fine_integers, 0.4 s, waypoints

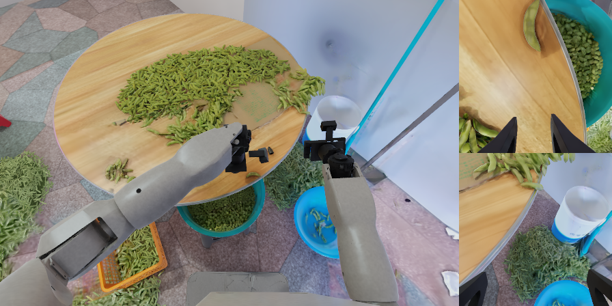R 601 -281 88, 79 -8 -60, 0 -99 14, 89. L 496 33 85, 3 -2 -100, -100 -5 -3, 30. Base. Camera 161 59 799, 48 -1 -88, 0 -100 1
60107,-28104,8776,27062,957,13376,8916,49580,3303,8519,-22678,21558,-555,2969,0,0,0

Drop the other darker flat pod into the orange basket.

60097,-28102,8772,27073,952,13367,8916,51132,-2833,5394,-22978,21402,-498,3040,0,0,-4
